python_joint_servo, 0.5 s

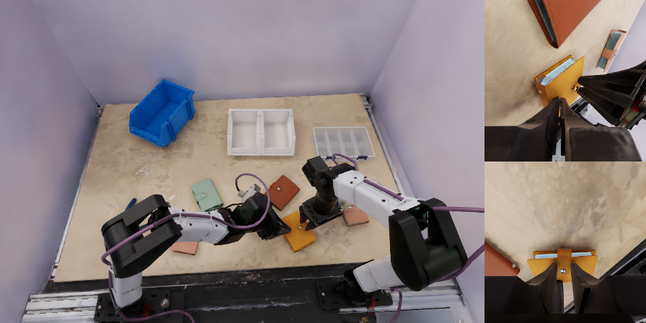R joints 18 85 48 -55 2 86, 198 -206 38, -3 -4 -100, -92 -39 5, 19. L joints -61 111 54 15 3 -86, 188 -137 33, 30 -68 -67, 27 -61 75, 0. Camera -90 3 864, 54 -2 -84, -5 -100 -1
right.servo_j([0.322, 1.489, 0.841, -0.955, 0.033, 1.495])
right.gripper.move(0.019)
left.servo_j([-1.072, 1.938, 0.942, 0.267, 0.056, -1.504])
left.gripper.move(0.000)

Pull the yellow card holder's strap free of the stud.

right.servo_j([0.135, 1.540, 0.860, -0.961, -0.203, 1.284])
right.gripper.move(0.000)
left.servo_j([-1.076, 1.950, 0.951, 0.247, 0.046, -1.500])
